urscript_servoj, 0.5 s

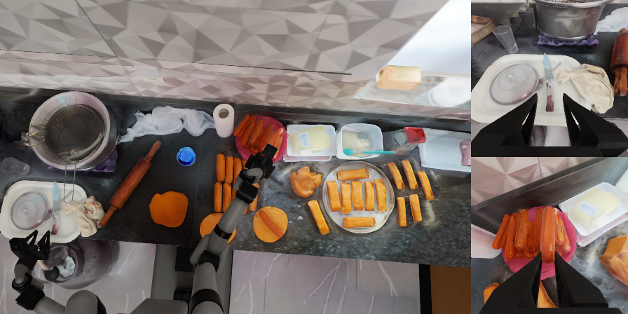R joints -11 -14 26 -103 -12 63 -3, 597 -343 107, 70 -25 -67, -42 -90 -10, 20. L joints 42 5 74 -139 9 39 -68, 242 488 95, 85 2 -53, 2 -100 0, 44. Camera 347 -238 1289, 19 1 -98, 6 -100 0
servoj([-0.1877, -0.2465, 0.4465, -1.8003, -0.2160, 1.1060, -0.0490]) # right
rq_move(198) # right
servoj([0.7359, 0.0807, 1.2959, -2.4298, 0.1589, 0.6819, -1.1907]) # left
rq_move(130) # left

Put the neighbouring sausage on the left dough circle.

servoj([-0.1707, -0.2307, 0.4349, -1.8296, -0.2150, 1.1171, -0.0843]) # right
rq_move(204) # right
rq_move(126) # left
